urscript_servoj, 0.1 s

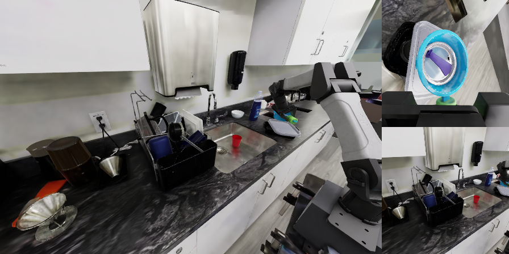R joints -40 142 122 -46 37 -14, 332 -419 313, -13 -67 -73, -50 -59 63, 34. Camera 84 463 620, 75 -47 -47, -53 -84 -1
servoj([-0.6909, 2.4703, 2.1341, -0.8098, 0.6482, -0.2505])
rq_move(138)

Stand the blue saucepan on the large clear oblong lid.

servoj([-0.7433, 2.5503, 2.2381, -0.8120, 0.6228, -0.3334])
rq_move(255)
